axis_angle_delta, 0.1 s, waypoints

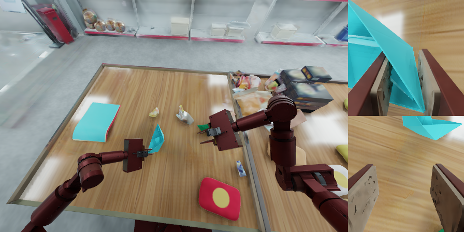R 465 -134 252, 3 65 -76, 98 14 15, 36. L 448 116 103, 29 -66 -70, -92 1 -40, 16. Base. Head 0 58. Camera 272 1 744, 53 -2 -85, -2 -100 1

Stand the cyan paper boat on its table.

right position: 0.0 0.0 0.0; rotation: 0.02 0.93 0.36 0.3
left position: 0.0 -0.3 0.6; rotation: 0.71 -0.62 -0.34 0.8; gripper: 1.2
head: 0.0 -0.3
